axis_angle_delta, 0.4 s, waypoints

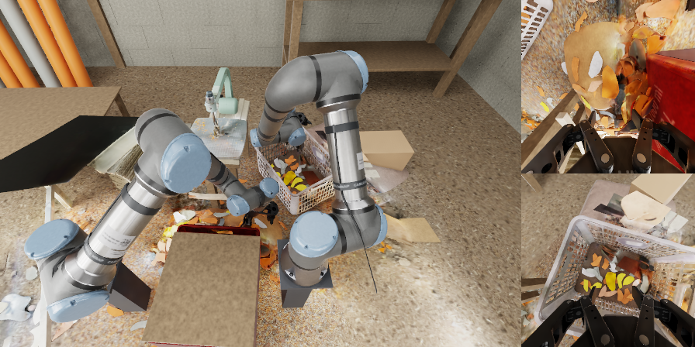R 654 -386 -200, 22 -22 -95, -71 -71 0, 72. L 285 -130 -299, 10 36 -93, -99 15 -5, 75. Camera -309 -191 738, 64 -2 -77, -2 -100 0

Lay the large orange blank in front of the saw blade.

right position: 0.0 0.0 0.0; gripper: 7.2
left position: 0.8 -0.8 -7.6; rotation: 0.73 -0.36 0.58 12.3; gripper: 7.4
